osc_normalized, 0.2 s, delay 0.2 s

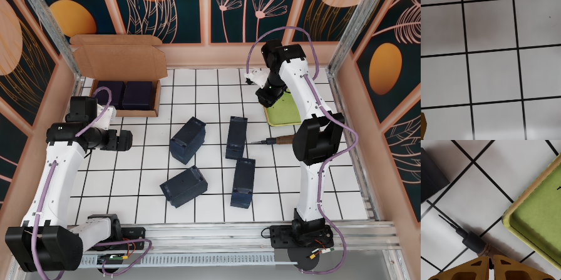R 421 -212 167, 11 5 -99, 73 -68 5, 2. L 268 300 187, 45 -4 -89, -8 -100 0, 91. Camera -166 -7 939, 49 -1 -87, -2 -100 0

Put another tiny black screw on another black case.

[-0.117, 0.178, -0.020, 0.018, 0.017, 0.008, 1.00, 0.000, 0.000, 0.000, 0.000, 0.000, 0.000, -0.97]
